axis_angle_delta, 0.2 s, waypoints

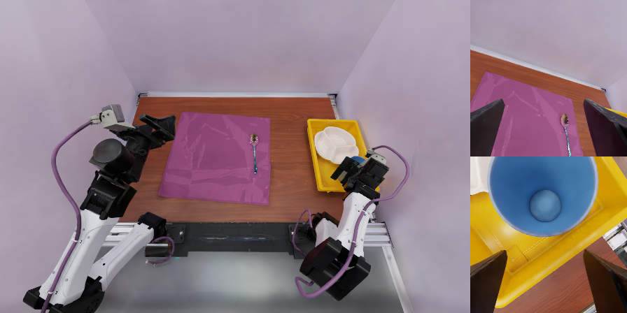R 190 -451 103, 57 -44 -69, -62 -79 0, 87. L 265 233 382, 100 -9 1, -8 -87 49, 87. Camera -110 11 853, 48 -1 -88, 0 -100 0

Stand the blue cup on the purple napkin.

right position: 3.5 -2.6 -0.7; rotation: -0.61 -0.79 0.00 8.1
left position: 0.0 0.0 0.0
